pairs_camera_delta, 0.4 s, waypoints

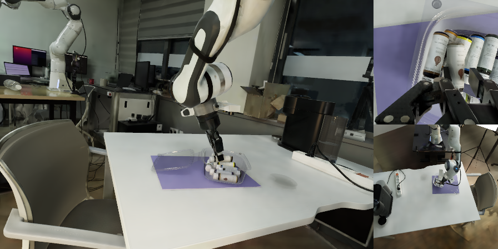R 117 113 765, 30 93 23, 13 20 -97, 31. Camera 302, 13 -97 -20

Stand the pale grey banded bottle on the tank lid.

position x=-1 y=+2 z=+3 rotation rx=+0.8 ry=-0.7 rz=+0.7 grip=-1
